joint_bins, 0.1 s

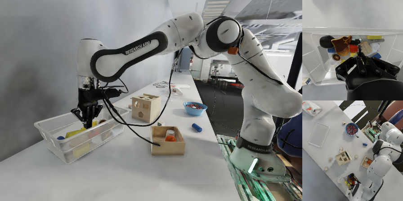R joints 6 37 14 -82 -10 124 37, 717 212 79, 9 4 -100, 25 97 6, 13. Camera 328 621 358, 25 -93 -29, -96 -28 6

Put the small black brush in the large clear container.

128 128 128 128 128 128 128 0
